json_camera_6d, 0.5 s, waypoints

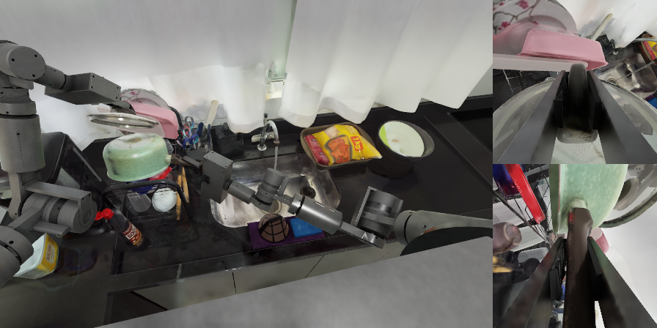R -206 -7 807, -86 -43 29, 17 -76 -63, 17. L -387 -182 733, 33 9 94, 94 4 -33, 16. Base. Head -11 52. Camera 892, 0 -62 -78
{"right": {"position": [-0.206, -0.007, 0.807], "rotation": [-0.489, 0.491, -0.721, 0.170, -0.757, -0.631], "gripper": 0.017}, "left": {"position": [-0.387, -0.182, 0.733], "rotation": [0.065, -0.995, 0.077, 0.943, 0.036, -0.332], "gripper": 0.016}, "base": [0.000, 0.000, 0.000], "head": [-0.200, 0.899]}

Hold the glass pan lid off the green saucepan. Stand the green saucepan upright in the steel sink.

{"right": {"position": [-0.164, -0.032, 0.767], "rotation": [-0.435, 0.465, -0.771, 0.205, -0.782, -0.588], "gripper": 0.000}, "left": {"position": [-0.380, -0.220, 0.642], "rotation": [0.366, -0.924, -0.113, 0.862, 0.382, -0.332], "gripper": 0.000}, "base": [0.000, 0.000, 0.002], "head": [-0.199, 0.899]}
